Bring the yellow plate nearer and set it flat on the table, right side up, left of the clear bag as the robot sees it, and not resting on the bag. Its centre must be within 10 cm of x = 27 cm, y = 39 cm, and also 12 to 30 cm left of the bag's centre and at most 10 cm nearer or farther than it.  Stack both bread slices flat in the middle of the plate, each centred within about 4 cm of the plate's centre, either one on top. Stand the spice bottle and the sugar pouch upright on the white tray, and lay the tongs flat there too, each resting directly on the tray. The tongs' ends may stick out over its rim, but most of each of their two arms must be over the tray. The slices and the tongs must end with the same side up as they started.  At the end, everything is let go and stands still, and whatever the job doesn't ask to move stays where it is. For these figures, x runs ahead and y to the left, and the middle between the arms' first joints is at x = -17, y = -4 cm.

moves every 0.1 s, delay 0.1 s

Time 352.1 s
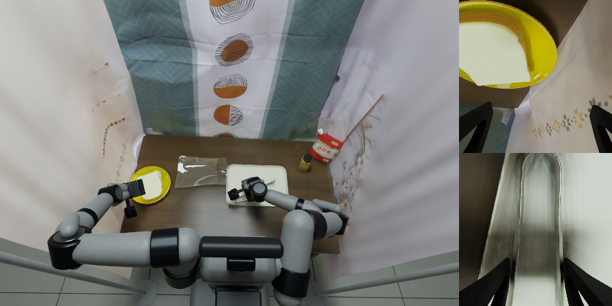C558 R533793375506600501468501595047e595717321 L396764370482588545405496469089e411659287

R501500503501500500520
R502500503501501500509
hold
hold
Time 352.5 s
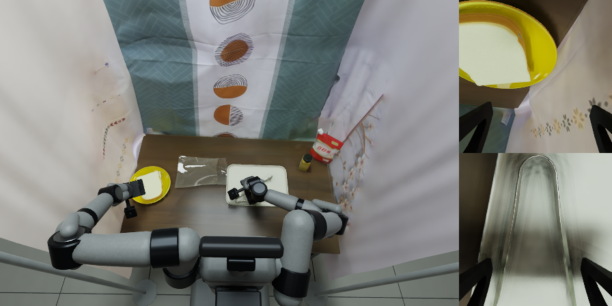C558 R533793376506600502469500595081e595718321 L396764370482588545405496469089e411659287

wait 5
R499490499500500500509
R498480499500500500509
R498465498500500500505
R500454500
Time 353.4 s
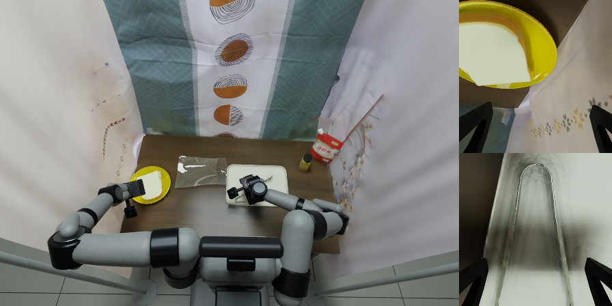C558 R532790376505600503469499595088e595717321 L396764370482588545405496469089e411659287

R515457509500505499500e511462507
R530466516500510499500e513461503
R547471526502514497500
R550474527502515498500
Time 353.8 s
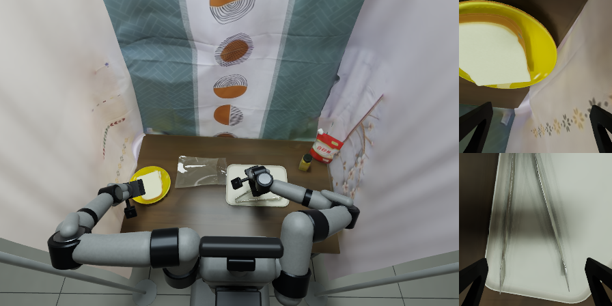C558 R539773380506600503477498597088e600704323 L396764370482588545405496469089e411659287

R551476526501516499500
R551478525501516499500e510474494
R551478524501516499496e507473497
R550473528502516498500
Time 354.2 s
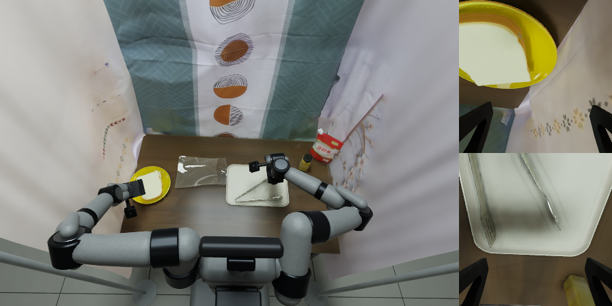C558 R559764391507600504499496600088e605696320 L396764370482588545405496469089e411659287

R550472529502516498500
R548475526501516499500
R547477524501516500500
R546476524501515500500e496483506
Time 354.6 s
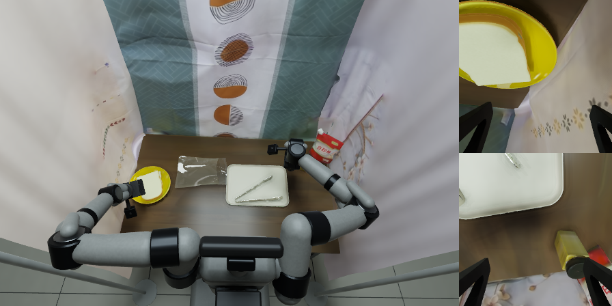C558 R580754403511599506522492597085e606690320 L396764370482588545405496469089e411659287

R545475525501515500500e493481509
R543471529502514500500
R539474528502513501495
R540474527501514501495
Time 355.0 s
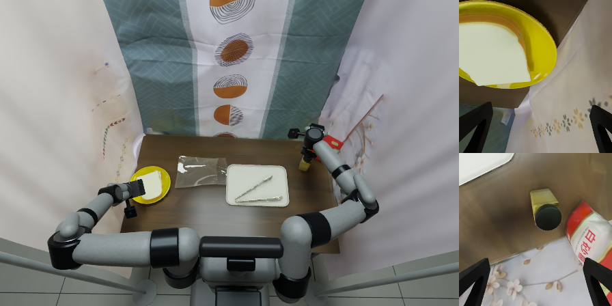C558 R601745413513599505544489589084e603685324 L396764370482588545405496469089e411659287

R539476526501514500500
R534478525502512500500e472485526
R522492520501508501500e472488524
R514502517502505500500
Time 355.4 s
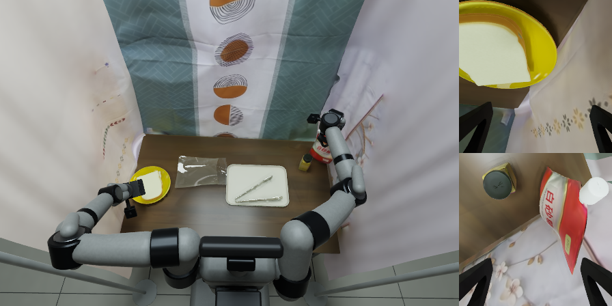C558 R620737422515599504561488578080e596682332 L396764370482588545405496469089e411659287

R501505511
R495504504
R496499502
R497498502
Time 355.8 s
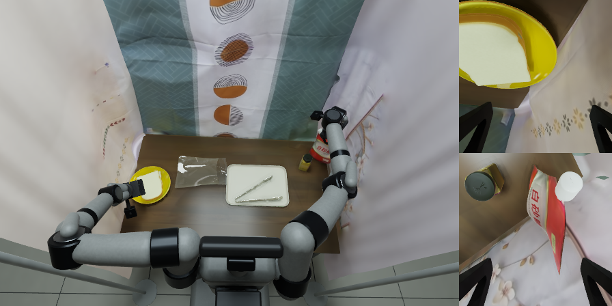C558 R622738425515599505564486576080e590682336 L396764370482588545405496469089e411659287

R498498501
R498498501
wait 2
R501508504500497501500
R504517509500496501500
R505522506
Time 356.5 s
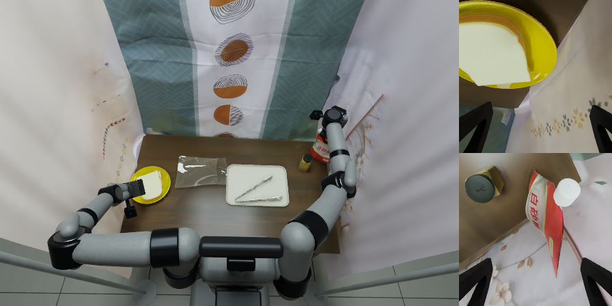C558 R622738426514599506562486577080e590682337 L396764370482588545405496469089e411659287

R500529501
R499526501e488507508
R502523500e488506508
R502518500499500499492
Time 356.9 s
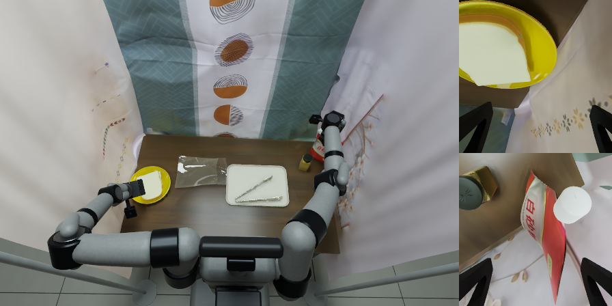C558 R624747428514599506561487578080e585685340 L396764370482588545405496469089e411659287

R501515502500499499492
R498511502
R500509498
R500504498499501500460
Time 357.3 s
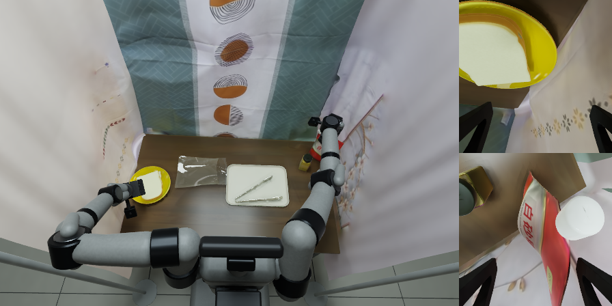C558 R624752429515599506560486579072e583688342 L396764370482588545405496469089e411659287

R500501499500501500460
R500501499500500500460
R501501499500500501463
R502500499500501500479
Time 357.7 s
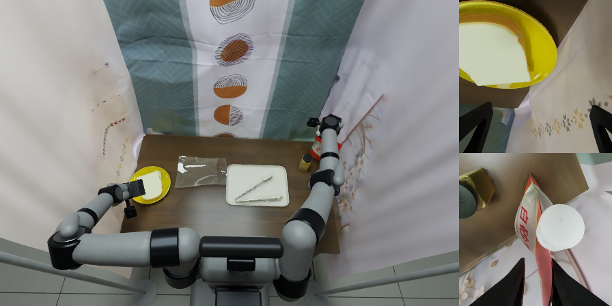C558 R624753429514599506559487579022e583688342 L396764370482588545405496469089e411659287

R501500499500501500493
R501500499500500500494
R500501499500500500495
R501500500500500500495
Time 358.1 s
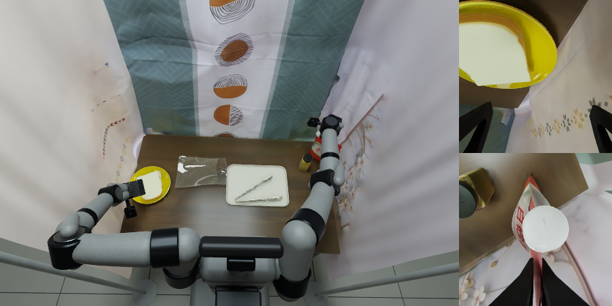C558 R624753429514599506560486579006e583688342 L396764370482588545405496469089e411659287

R501484500
R500467500
R501471501
R504475506503501499495
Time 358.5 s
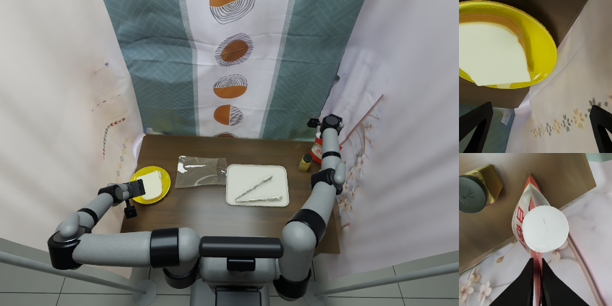C558 R623751426513599503560490580005e583686342 L396764370482588545405496469089e411659287

R502487505
R500494503
R499494503
R498495503
